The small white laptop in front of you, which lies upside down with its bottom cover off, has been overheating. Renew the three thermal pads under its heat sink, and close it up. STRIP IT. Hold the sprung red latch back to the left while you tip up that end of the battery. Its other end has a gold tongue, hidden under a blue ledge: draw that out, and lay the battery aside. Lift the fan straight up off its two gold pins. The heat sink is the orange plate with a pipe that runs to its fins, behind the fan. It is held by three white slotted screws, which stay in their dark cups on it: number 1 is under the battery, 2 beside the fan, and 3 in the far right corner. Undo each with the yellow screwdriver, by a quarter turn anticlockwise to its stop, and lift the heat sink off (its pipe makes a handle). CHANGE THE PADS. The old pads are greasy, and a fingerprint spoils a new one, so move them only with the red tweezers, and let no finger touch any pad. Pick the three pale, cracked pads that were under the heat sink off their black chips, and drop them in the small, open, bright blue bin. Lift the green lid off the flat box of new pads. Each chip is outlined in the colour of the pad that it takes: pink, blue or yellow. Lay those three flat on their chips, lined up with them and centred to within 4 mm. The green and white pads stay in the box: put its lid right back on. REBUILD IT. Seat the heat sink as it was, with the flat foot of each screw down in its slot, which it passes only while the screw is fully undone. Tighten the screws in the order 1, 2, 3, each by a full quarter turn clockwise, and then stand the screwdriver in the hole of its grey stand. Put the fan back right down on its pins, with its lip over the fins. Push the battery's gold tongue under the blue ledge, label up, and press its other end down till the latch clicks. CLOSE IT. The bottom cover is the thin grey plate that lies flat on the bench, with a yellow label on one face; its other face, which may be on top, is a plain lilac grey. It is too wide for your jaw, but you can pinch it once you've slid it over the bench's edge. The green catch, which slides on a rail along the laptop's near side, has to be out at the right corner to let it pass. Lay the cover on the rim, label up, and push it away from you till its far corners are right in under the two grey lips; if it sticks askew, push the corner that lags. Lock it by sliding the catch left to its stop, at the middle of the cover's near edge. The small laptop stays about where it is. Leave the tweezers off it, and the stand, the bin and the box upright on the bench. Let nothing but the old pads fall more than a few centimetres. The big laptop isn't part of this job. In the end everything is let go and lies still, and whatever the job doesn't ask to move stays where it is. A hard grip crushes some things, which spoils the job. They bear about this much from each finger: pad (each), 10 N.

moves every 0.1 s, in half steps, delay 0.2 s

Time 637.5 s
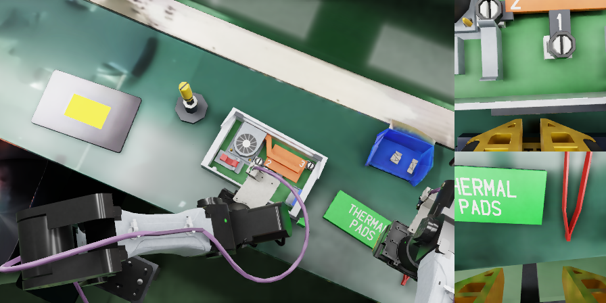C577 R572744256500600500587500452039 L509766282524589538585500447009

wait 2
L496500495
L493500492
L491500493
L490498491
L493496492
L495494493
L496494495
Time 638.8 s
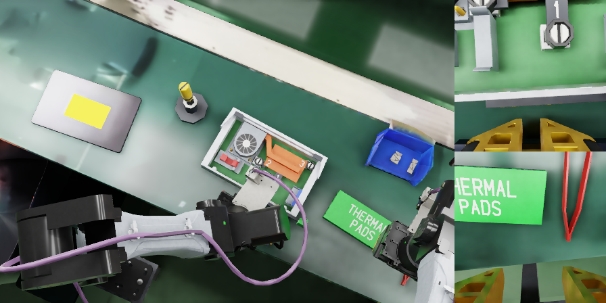C577 R572744256500600500587500452039 L508766280524590537584499447009

L499494503
L501494504
L503496503
L506496504
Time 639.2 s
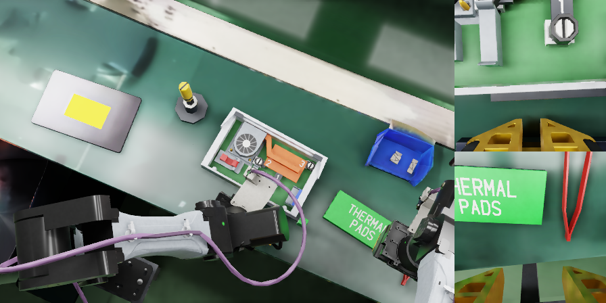C577 R572744256500600500587500452039 L507766280523590536585500447009

L506496504
L506496504
L507494506
L507492508
L508490510
L509488512
L511478511
L513468510
L513458510
L514452509
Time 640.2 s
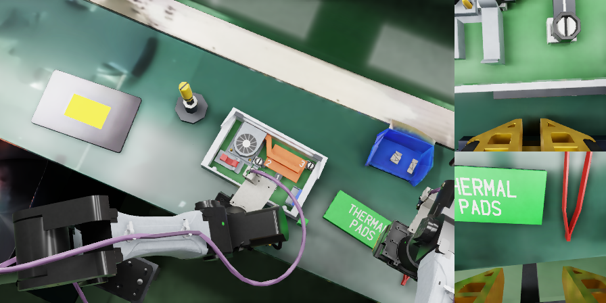C577 R572744256500600500587500452039 L507765279522591536585501447009

L513438510
L510428509
L508432505501512502531
L503444503500522504531
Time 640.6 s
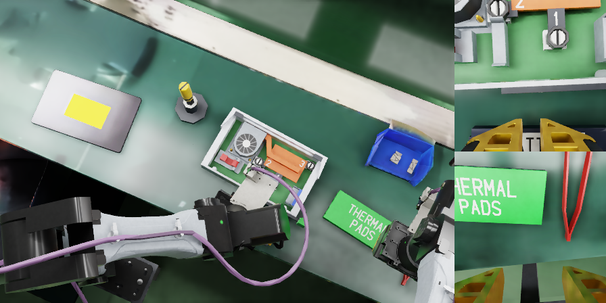C577 R572744256500600500587500452039 L508758280523590536585499447009

L497468499500548511516
L496484491498572516500
L501490485496592517500
L502496478494604517500
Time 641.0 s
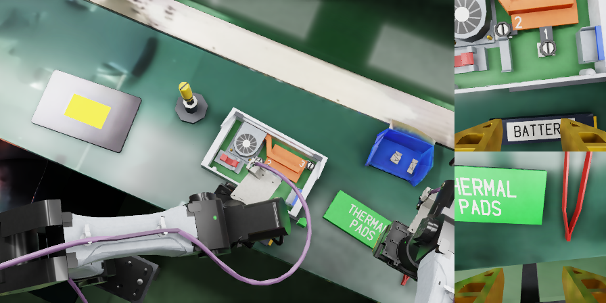C577 R572744256500600500587500452039 L507751280526590534577502436039

L501502474492610518500
L499504470490614519500
L500502468490616519500
L504496466491618516500
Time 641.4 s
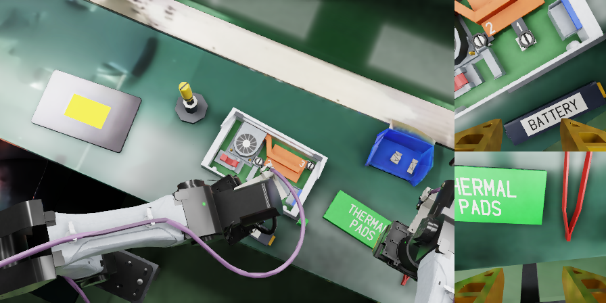C577 R572744256500600500587500452039 L505751279528594520540507409039

L510494470490612513500
L508498471490606513500
L505500474487596511500
L503500475487588511500
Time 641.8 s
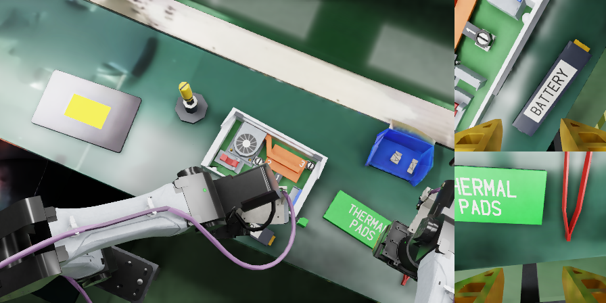C577 R572744256500600500587500452039 L505751277525597505491507401039

L505510479488572507500
L504522481489558504500
L504530483488538502500
L506536487489524500500
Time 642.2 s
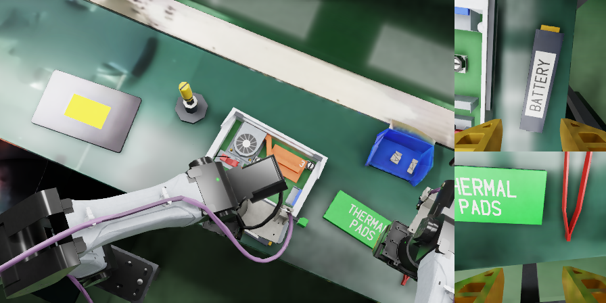C577 R572744256500600500587500452039 L504752275518598496457504410039

L506534489489514498500
L507532491490510497500
L514522492490508495500
L515516494492506495500
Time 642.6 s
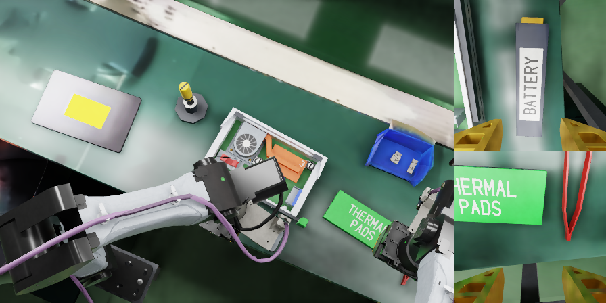C577 R572744256500600500587500452039 L503756274515599493450502413039

L515514494492506495500
L512512493490506495500
L510512492490506495500
L510512492490506495500
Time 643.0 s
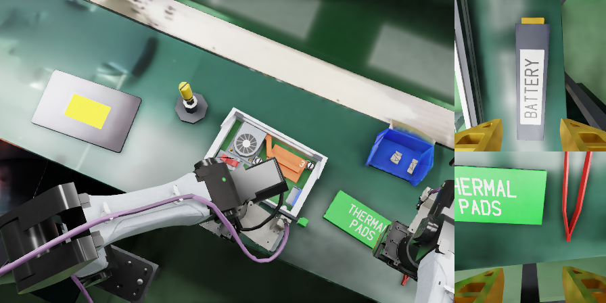C577 R572744256500600500587500452039 L503756274516599494450502414039

L508510493492504497500
L507506495495504498500
L505502496
hold
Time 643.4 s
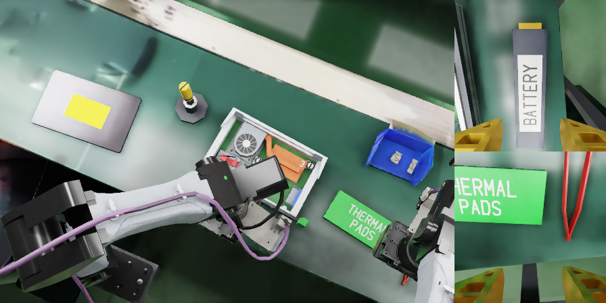C577 R572744256500600500587500452039 L504758273517598490448500415039

hold
hold
hold
L501510502
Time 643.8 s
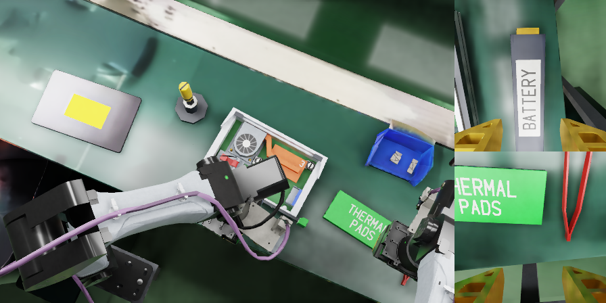C577 R572744256500600500587500452039 L505758273517598489447499415039

L500522500
L498530501
L498532501500498500500
L503524501
L505518502
L505514502
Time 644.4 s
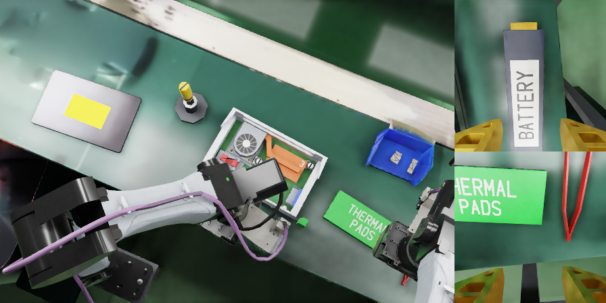C577 R572744256500600500587500452039 L504763272516598488447498415039

L503512501
L501514502
L500514500
L500514500
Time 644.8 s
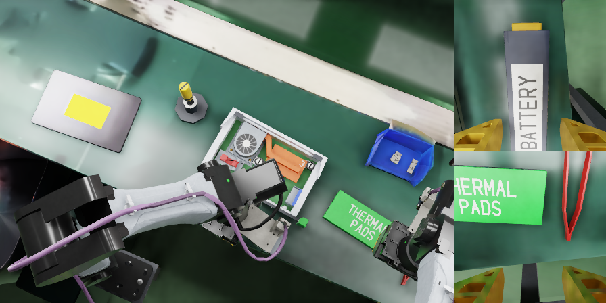C577 R572744256500600500587500452039 L505765273517598489447499415039

L500512500
L500508500
L500506500
hold
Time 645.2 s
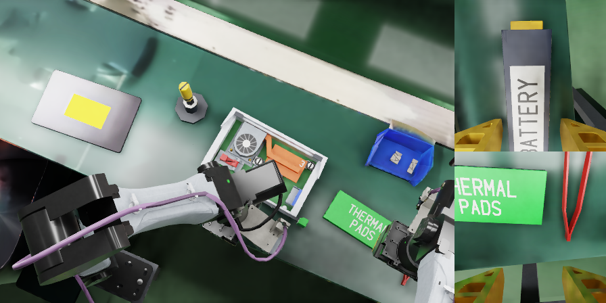C577 R572744256500600500587500452039 L505766273517598489447500415039

hold
hold
L497502499
hold
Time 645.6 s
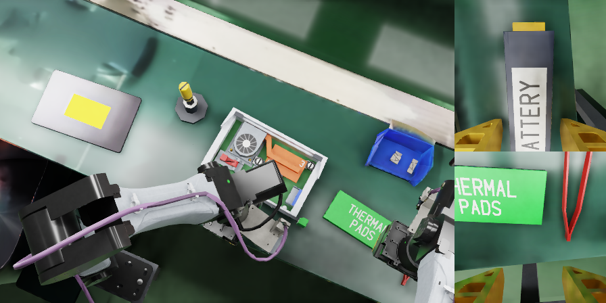C577 R572744256500600500587500452039 L505767273518598489447500415039

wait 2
L499500503500498500481
L501500504500498500481
L501500504500498500489
L501500504500498500491
L501492504500498500491
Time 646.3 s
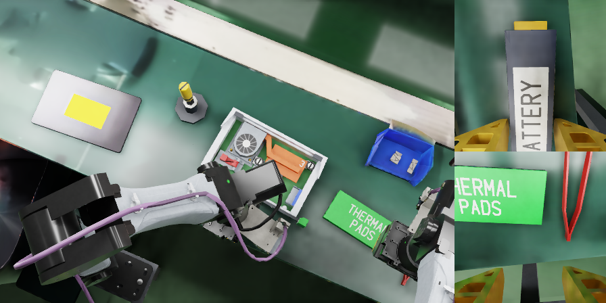C577 R572744256500600500587500452039 L505767273518598489447500415029

L501484504500498500491
L501478504
L503470503
L503470503
L506472504
L508472505
L508472505
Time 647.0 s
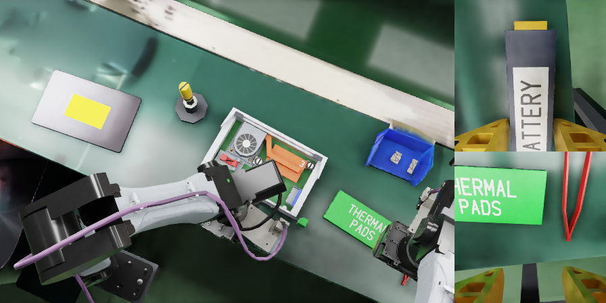C577 R572744256500600500587500452039 L504767273516598488448498415029

L510472505
L510472505
L510476505
L506484504
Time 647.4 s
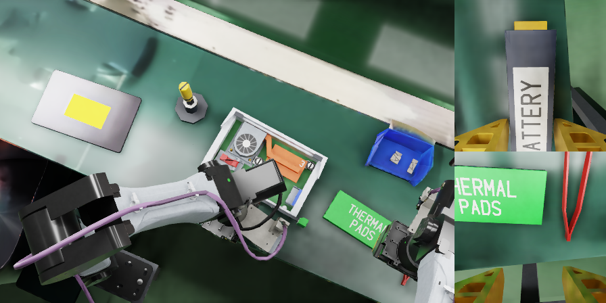C577 R572744256500600500587500452039 L504765273516598488448498415029

L501492502
hold
hold
hold
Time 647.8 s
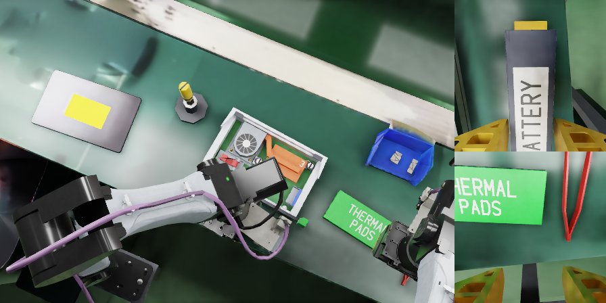C577 R572744256500600500587500452039 L505763273518598489448499415030

L503500503
L503500503
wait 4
L503490501
L503482501
L502470499
L497466499
L490454497
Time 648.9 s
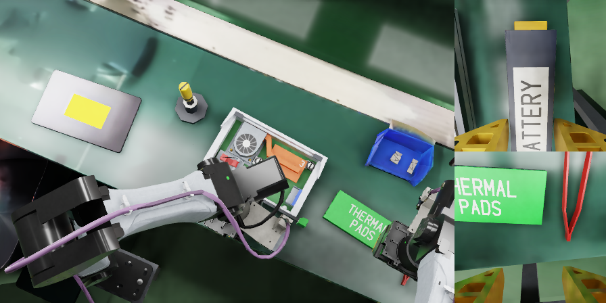C577 R572744256500600500587500452039 L506761274520597489448501415030

L487446494498500507490
L490436506499500509490
L494430517500500511490
L501452540502498516490
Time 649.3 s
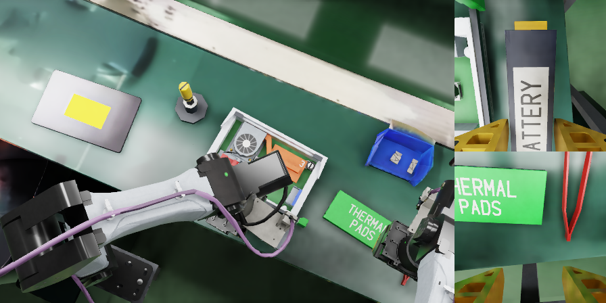C577 R572744256500600500587500452039 L508751275521597490448503414030

L503478557504498522490
L504510565504500528490
L499528565503502531490
L497534555504506528490
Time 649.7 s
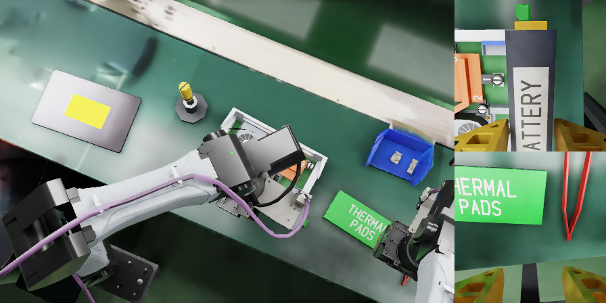C577 R572744256500600500587500452039 L513742284521598493453504412030

L498534550505506524490
L497544536503508520490
L493554526503506518490
L489558515502506516490
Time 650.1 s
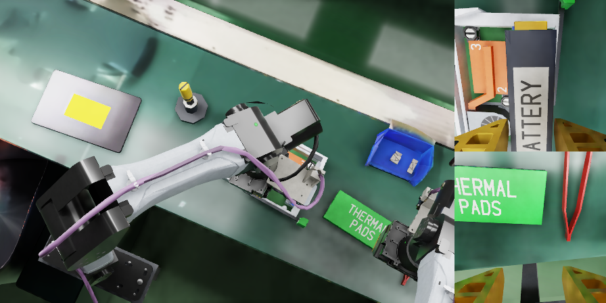C577 R572744256500600500587500452039 L516744292514599495454503411030

L491558510503506514490
L492554507502506510490
L491554505502506510490
L488550502500506511490
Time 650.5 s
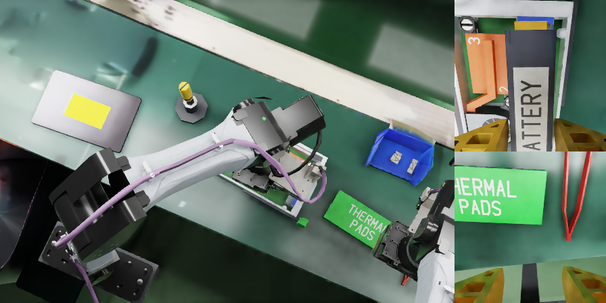C577 R572744256500600500587500452039 L516748294511599496454501411030

L485546501500506511490
L485542501500506511490
L485540499500506511490
L485538499500506511490
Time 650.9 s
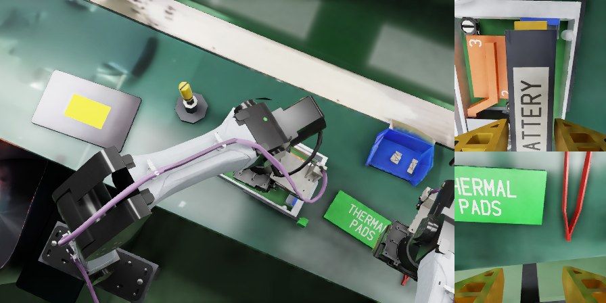C577 R572744256500600500587500452039 L516749294511599496454501411030

L485538499500506511490
L487532499500506511490
L492520501500504506490
L496506501
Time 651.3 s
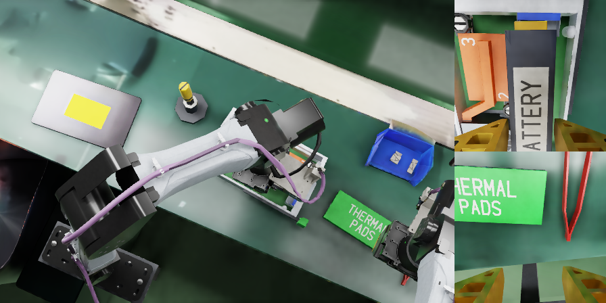C577 R572744256500600500587500452039 L515753294508600495452500412030

hold
hold
hold
hold
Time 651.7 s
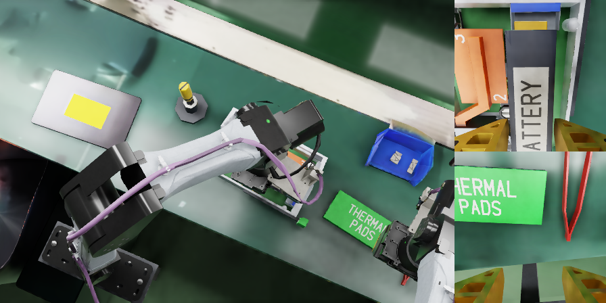C577 R572744256500600500587500452039 L514754294507600496451500413030

L499506496
L500512496
L502516495
L505516496
L505516496
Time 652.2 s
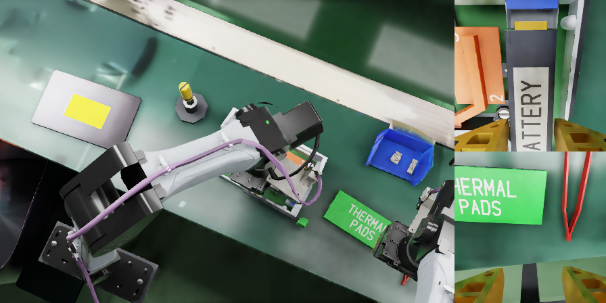C577 R572744256500600500587500452039 L514755294506600496451499413030

L505518496
L506518498
L506516498
L504512499
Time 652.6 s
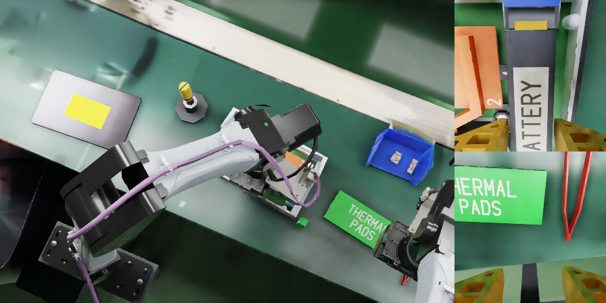C577 R572744256500600500587500452039 L514757294507600496451500413030

L504508499
L504506499
L503504497
L503504497
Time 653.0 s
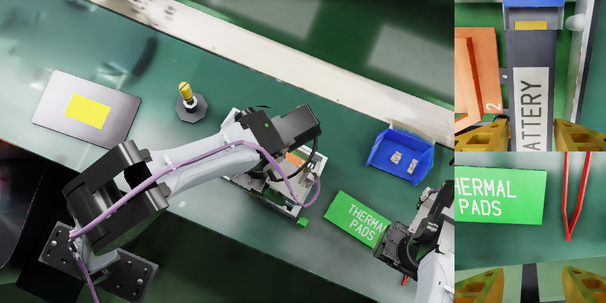C577 R572744256500600500587500452039 L514758294507600496451500413030

L503504497
L501504497
hold
hold
hold
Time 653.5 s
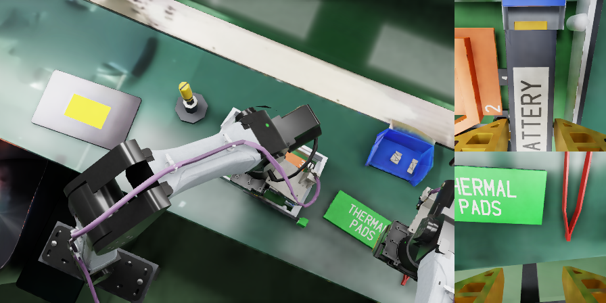C577 R572744256500600500587500452039 L514759294507600496451500413030

hold
L500500496
L500500496
L500500496
hold
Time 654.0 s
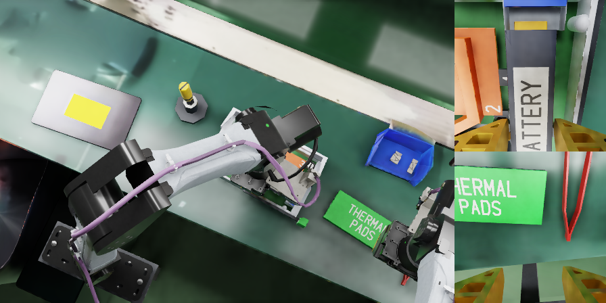C577 R572744256500600500587500452039 L514759294507600496452500412030

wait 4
L500498496
L500498494
L500498496
L500500496
L500500496
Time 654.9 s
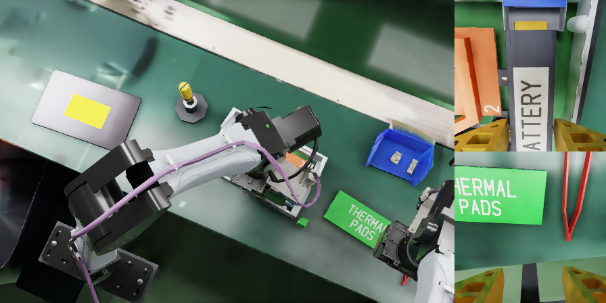C577 R572744256500600500587500452039 L514759294507600496452500412030

L500500496
L499498496
L499500496
hold
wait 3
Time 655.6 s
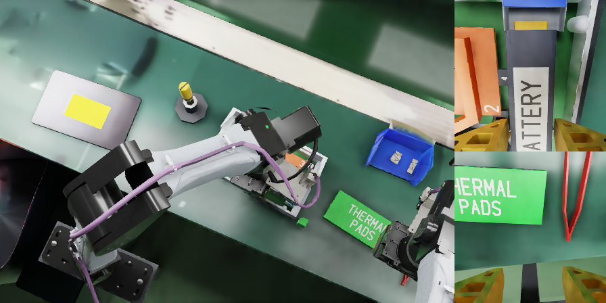C577 R572744256500600500587500452039 L514759294507600496452500412030

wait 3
L506500493
L512500491
L517502489
L522502485
L526502484497504499490
L531504481
L531506481494504496490
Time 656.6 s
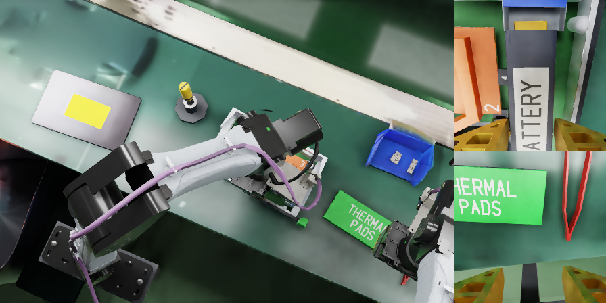C577 R572744256500600500587500452039 L514759294505600499453502412030

L532506483492504495490
L531508481492504495490
L531508481491504493490
L532514483487504490490
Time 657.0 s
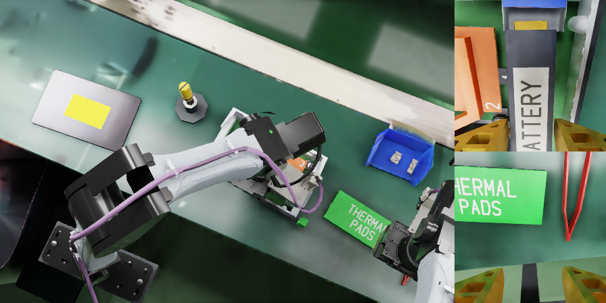C577 R572744256500600500587500452039 L514758294504600501453502412030

L530518482486504486490
L530524482483504483490
L530528482481504479490
L530532482480506476490
L531530481479506474490
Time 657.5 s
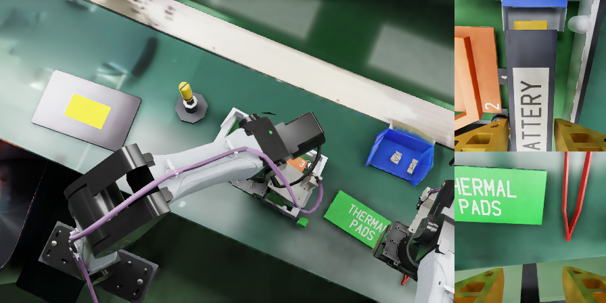C577 R572744256500600500587500452039 L514759294505600500453502412030

L532528483479508474490
L531532481477508473490
L532532483477506474490
L530532484479504478490
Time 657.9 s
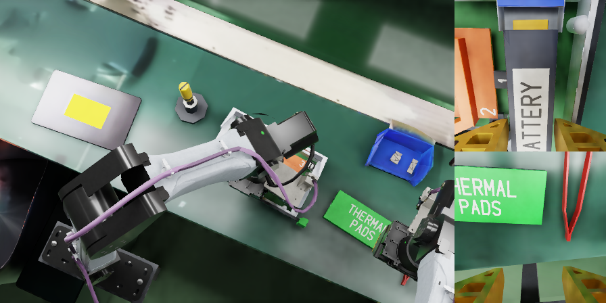C577 R572744256500600500587500452039 L514760293511599498452503412030

L530532484480504482490
L530532484481504484490
L530532484482504486490
L528532485482504486490
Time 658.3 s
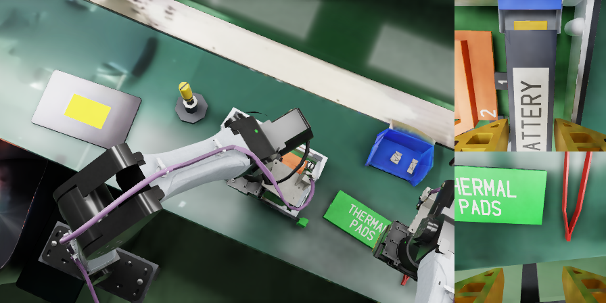C577 R572744256500600500587500452039 L514760293514599496452503412030

L527532485483504485490
L527532485484504487490
L527532485482504488490
L527532485482504488490
L527532485482504488490
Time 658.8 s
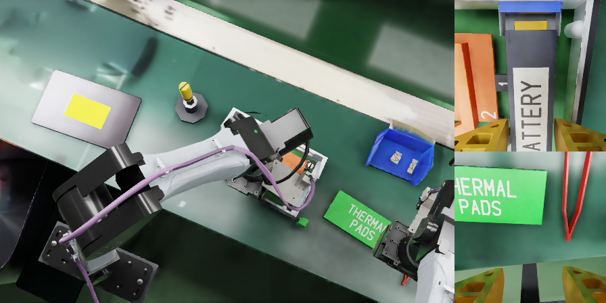C577 R572744256500600500587500452039 L514760293515599496452504412030

L527532485482504488490
L525532486482504488490
L525532486482504488490
L525532486483502489490
L525532486483502489490
L500500500500500500490
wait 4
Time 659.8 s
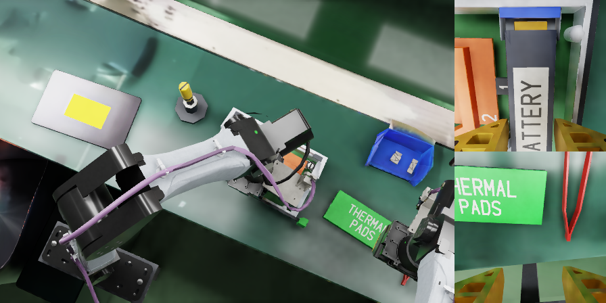C577 R572744256500600500587500452039 L515760293516599496451504413030

hold
L504500499499498503490
L507500497498500507490
L513498495499500509490
L517498494498500511490
L513496495498498516490
L517496494498498516490
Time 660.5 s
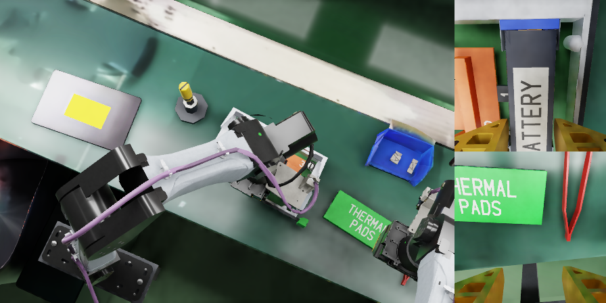C577 R572744256500600500587500452039 L516760292514599496450504413030

L517498494498498511490
L517502494
L517504494
L517504494
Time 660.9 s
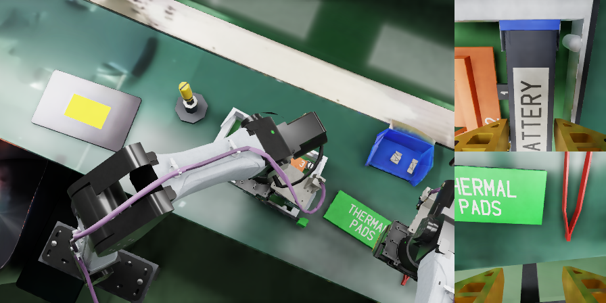C577 R572744256500600500587500452039 L516759292507600497451501413030

L517510494494498496490
L517516494493498492490
L517520494491500488490
L514526492488500485490
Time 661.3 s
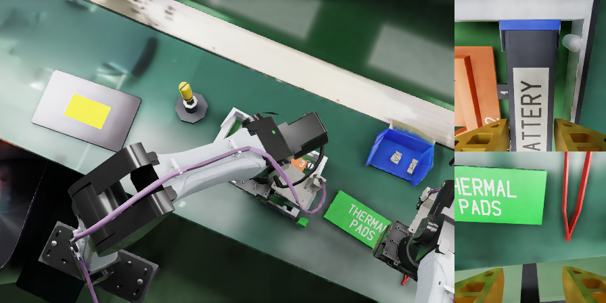C577 R572744256500600500587500452039 L516759292507600497451500413030

L514532492486500482490
L514532492488500479490
L515530494488502479490
L514534492485500478490
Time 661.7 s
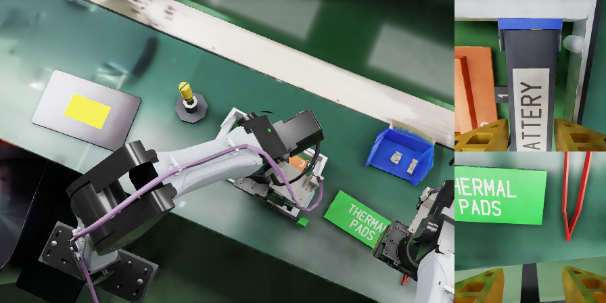C577 R572744256500600500587500452039 L516761292511599494452500412030

L514530492487500484490
L514530492489500487490
L514530492489500489490
L514530492490500491490
